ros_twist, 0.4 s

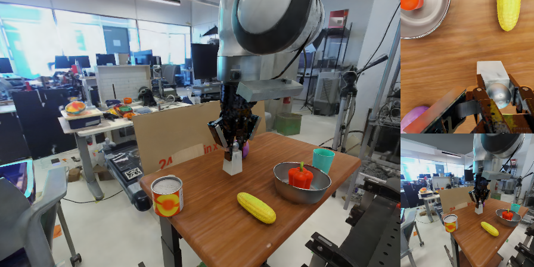R 568 120 86, 1 0 -100, 6 100 0, 30. Camera 266 426 293, 77 -54 -34, -57 -82 -1

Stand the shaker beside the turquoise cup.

twist: {linear: {x: -0.012, y: -0.049, z: 0.106}, angular: {x: 0.00, y: 0.01, z: -0.28}}
gripper: {position: 0.000}
